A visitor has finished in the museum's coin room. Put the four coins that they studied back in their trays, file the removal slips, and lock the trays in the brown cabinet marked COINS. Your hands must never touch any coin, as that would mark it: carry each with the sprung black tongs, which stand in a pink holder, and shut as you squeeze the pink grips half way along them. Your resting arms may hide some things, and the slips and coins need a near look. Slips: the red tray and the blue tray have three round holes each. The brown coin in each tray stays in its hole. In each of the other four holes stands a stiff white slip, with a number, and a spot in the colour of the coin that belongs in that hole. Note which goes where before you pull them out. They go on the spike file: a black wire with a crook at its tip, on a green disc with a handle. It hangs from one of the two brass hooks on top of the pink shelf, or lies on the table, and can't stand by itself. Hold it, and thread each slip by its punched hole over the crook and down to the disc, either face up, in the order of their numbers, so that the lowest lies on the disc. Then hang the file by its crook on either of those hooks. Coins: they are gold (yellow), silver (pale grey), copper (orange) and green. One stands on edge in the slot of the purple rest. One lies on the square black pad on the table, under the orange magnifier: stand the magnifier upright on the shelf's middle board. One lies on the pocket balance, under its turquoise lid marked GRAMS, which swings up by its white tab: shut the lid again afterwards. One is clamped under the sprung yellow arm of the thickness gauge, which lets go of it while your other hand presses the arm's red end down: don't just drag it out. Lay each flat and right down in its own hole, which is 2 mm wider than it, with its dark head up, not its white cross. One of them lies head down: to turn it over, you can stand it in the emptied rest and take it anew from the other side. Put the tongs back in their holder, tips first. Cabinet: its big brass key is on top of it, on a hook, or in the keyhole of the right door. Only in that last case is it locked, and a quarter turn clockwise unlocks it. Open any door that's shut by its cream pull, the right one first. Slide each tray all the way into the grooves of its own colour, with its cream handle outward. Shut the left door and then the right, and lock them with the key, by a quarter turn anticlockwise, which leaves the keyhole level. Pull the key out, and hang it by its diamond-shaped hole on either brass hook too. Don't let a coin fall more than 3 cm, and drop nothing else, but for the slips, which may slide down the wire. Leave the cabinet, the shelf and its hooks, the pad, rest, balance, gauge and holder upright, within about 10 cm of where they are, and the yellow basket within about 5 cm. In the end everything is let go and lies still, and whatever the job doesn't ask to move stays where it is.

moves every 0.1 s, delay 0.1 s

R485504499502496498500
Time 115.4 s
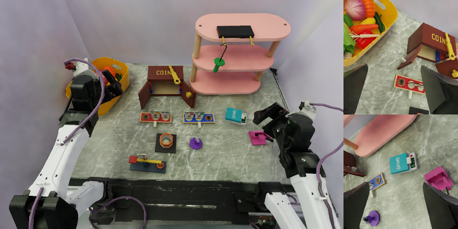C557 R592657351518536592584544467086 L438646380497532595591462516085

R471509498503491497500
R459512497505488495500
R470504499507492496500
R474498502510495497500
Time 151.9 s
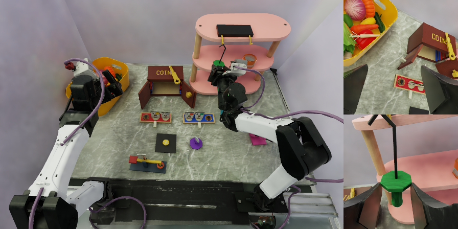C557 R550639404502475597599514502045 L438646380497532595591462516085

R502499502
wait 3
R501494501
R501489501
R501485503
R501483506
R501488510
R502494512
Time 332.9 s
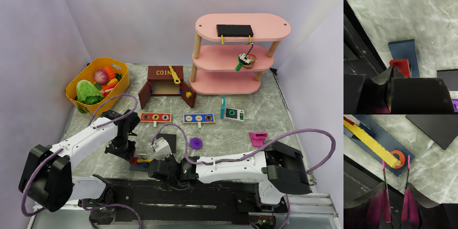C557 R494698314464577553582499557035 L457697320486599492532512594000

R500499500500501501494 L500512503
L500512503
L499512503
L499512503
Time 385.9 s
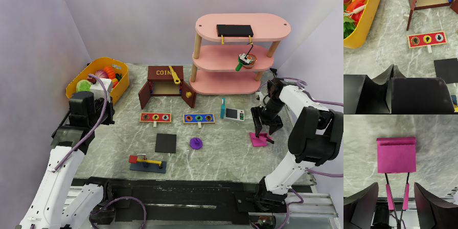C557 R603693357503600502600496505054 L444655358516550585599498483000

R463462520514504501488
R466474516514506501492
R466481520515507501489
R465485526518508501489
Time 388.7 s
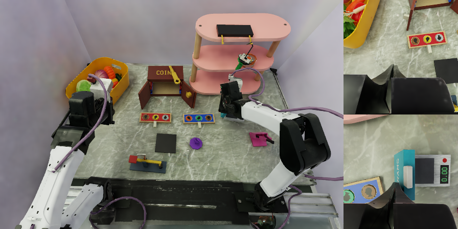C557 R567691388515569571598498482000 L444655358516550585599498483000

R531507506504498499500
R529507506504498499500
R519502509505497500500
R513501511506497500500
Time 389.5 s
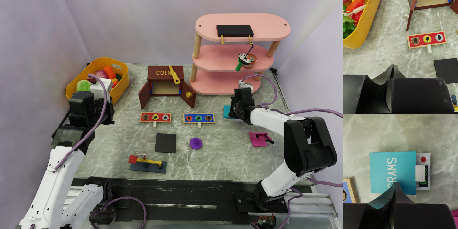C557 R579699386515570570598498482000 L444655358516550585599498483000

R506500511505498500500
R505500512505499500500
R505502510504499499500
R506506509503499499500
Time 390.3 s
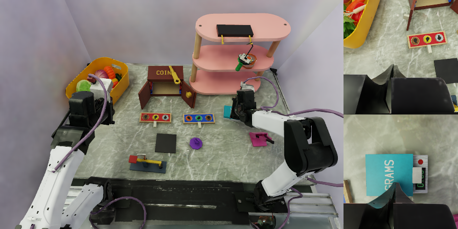C557 R580700386514568572598499483000 L444655358516550585599498483000

R504504508
R505505508
R504505506
R502503504
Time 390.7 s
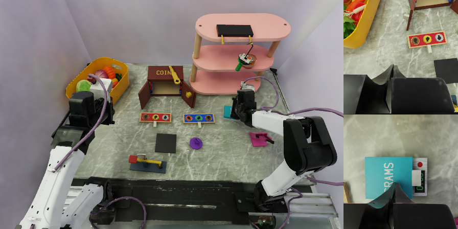C557 R581700388514566574599499483000 L444655358516550585599498483000

R501503501
R500503499
R500503498
R500503497
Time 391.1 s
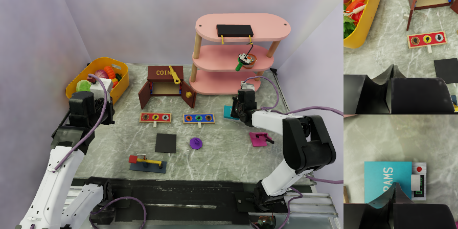C557 R581700389514565575599498484000 L444655358516550585599498483000

R500503497
R500503497
R500503498
R500503498
R500503498
R500503498
R500487498
R500472497
R486470492502499500514
R472469488508497500510
R460468489514496501509
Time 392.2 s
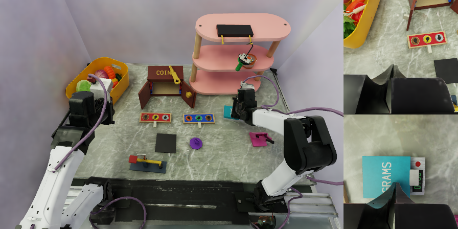C557 R580699386513569572599496485012 L444655358516550585599498483000

R454474488518496501509
R456478492520498502510
R458477496523499503508
R469473503522501504500
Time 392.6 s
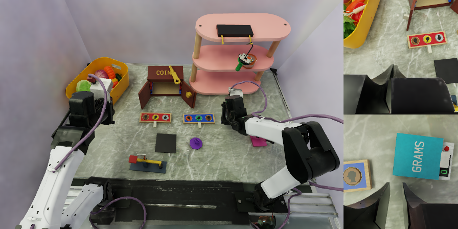C557 R565701378507565576600494495020 L444655358516550585599498483000

R468469505523502505511
R466469505524502506511
R458472500525501506509
R465474500521501506500
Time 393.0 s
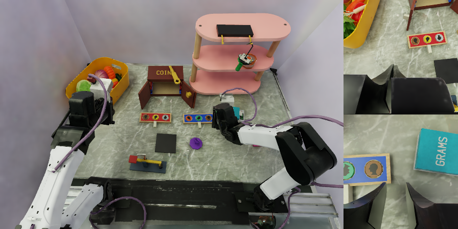C557 R554700376504554584600494500031 L444655358516550585599498483000

R467477501520502506511
R471478502519503506511
R469480499518502506508
R469482497517501506500
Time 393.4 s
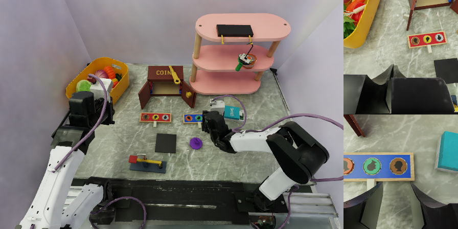C557 R546699374501546589600493503042 L444655358516550585599498483000

R476480500516502507500
R484482503514504507500
R489485504512504506500
R492487505510504506500
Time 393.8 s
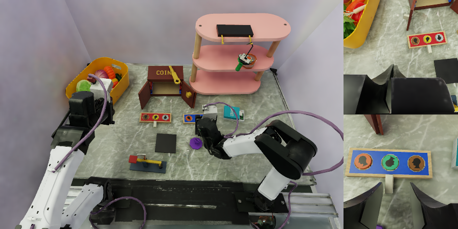C557 R539700372498539592600493505042 L444655358516550585599498483000

R493489504509503506500
R493490503509503506500
R492490502509502506500
R491490502509502505500
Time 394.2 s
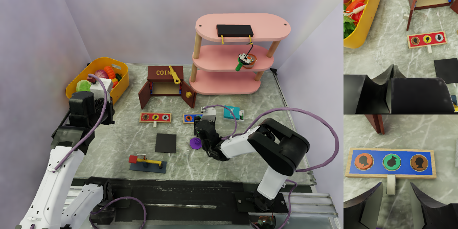C557 R538703372499537593600493504042 L444655358516550585599498483000

R492487503508502505500
R493483504508502505500
R495481504508502505500
R495481504507502505500
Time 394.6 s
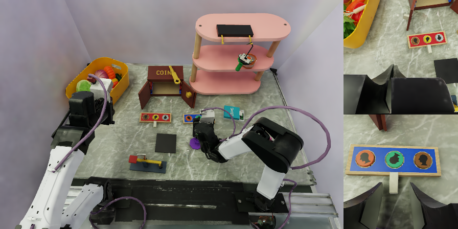C557 R537704372498536593600494504042 L444655358516550585599498483000

R496482503507502505500
R496483503506502504500
R496485503506502504500
R497487502504501503500
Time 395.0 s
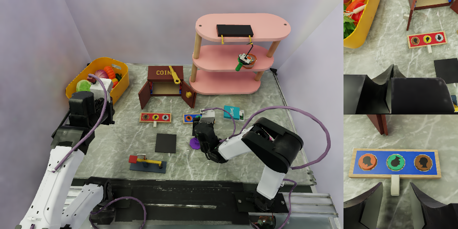C557 R536703372499533594600496503042 L444655358516550585599498483000

R498490502503501502500
R500493501
R499494501
R499495500
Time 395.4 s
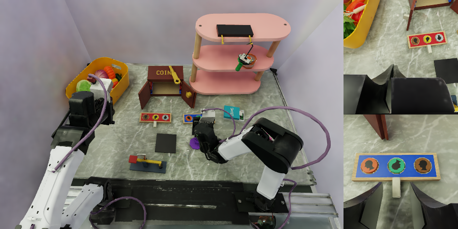C557 R536701373499531595600497502042 L444655358516550585599498483000

R499498500
hold
hold
hold
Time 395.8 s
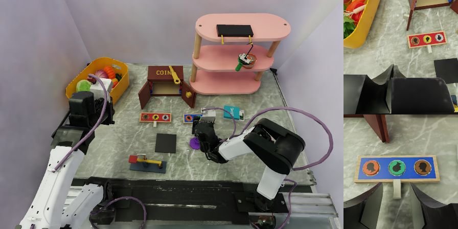C557 R536700373499530595600498502042 L444655358516550585599498483000

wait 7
R500504500495499500500
R500507500491499499500
R499510501487499499496
R497507503485499501500
R497505505489500502492
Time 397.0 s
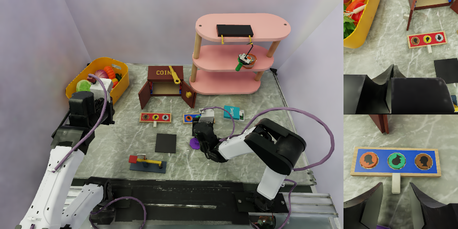C557 R535703372498539592600494504039 L444655358516550585599498483000

R500508503492501502494
R501510502495501502493
R500509503497501503500
R499507504498501503500
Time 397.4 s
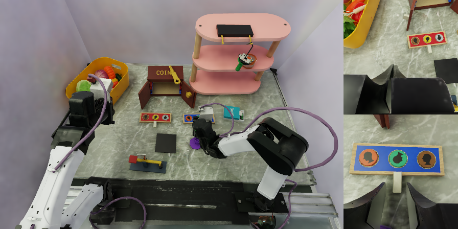C557 R535704372498543590600495505031 L444655358516550585599498483000

R500507504498501503500
R501506504499502502500
R501505505499502502500
R501504505499502502500
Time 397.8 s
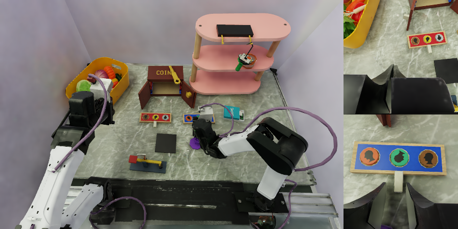C557 R535705371497544590600495506031 L444655358516550585599498483000

R501504505499502503469
R501503505500502503469
R499500504500501503481
R498499503500500501487
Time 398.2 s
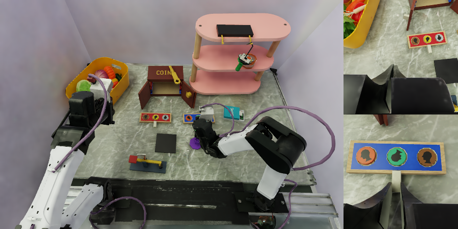C557 R536706372498545589600496504014 L444655358516550585599498483000

R498499502500500501487
R498499501500500500488
R499493500
R499487500
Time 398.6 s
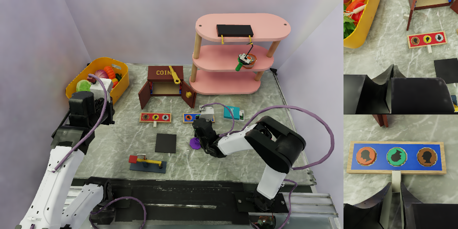C557 R536706373498545589600497504014 L444655358516550585599498483000

R490471498
R482456497
R468458494501501501490
R459466492502502501490
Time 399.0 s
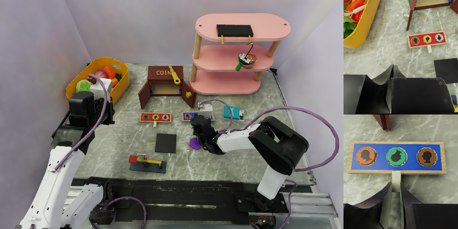C557 R531699374497546589600498504014 L444655358516550585599498483000

R458484488501503499490
R477498489500504496490
R481505491499506495490
R479503492500507495490
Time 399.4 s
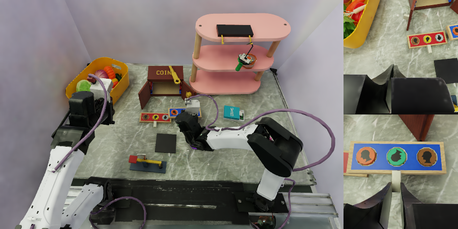C557 R517696372494546588600500506014 L444655358516550585599498483000

R466496493502507497490
R473493493503505498490
R476495491503505497490
R478496493502506496490
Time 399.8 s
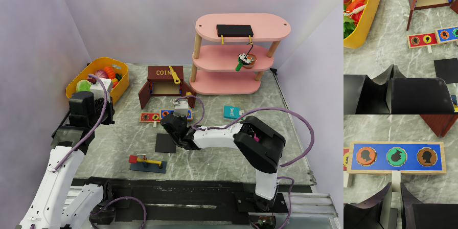C557 R505697370495547588600501505014 L444655358516550585599498483000

R469495494503506496490
R477495493503505496490
R482497500503505496490
R488498511503506495490
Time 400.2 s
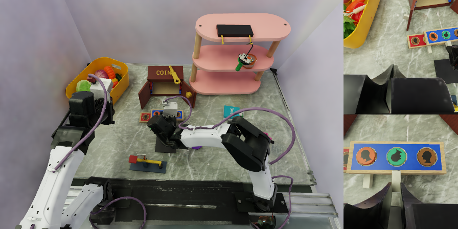C557 R495697370497547588600502503014 L444655358516550585599498483000

R491497526503506496490
R499498534503506496490
R508498539503506495490
R509496540502505495490
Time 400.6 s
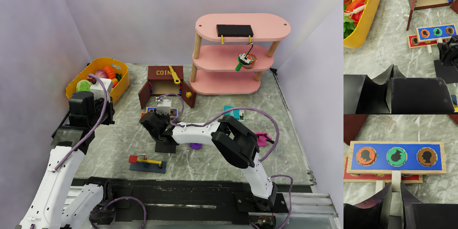C557 R491699379501546589600502498014 L444655358516550585599498483000

R505494527502502495490
R502495520501501495490
R501495516501500495490
R499495517501500495490
